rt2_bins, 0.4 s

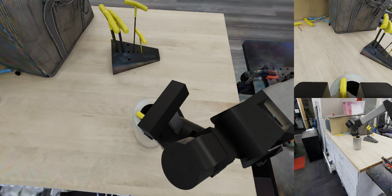R 487 131 167, 72 -53 -44, -54 -83 11, 11. Camera 483 277 574, 3 -46 -89, -100 -7 1

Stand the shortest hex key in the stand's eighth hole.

0 127 117 194 129 125 124 255
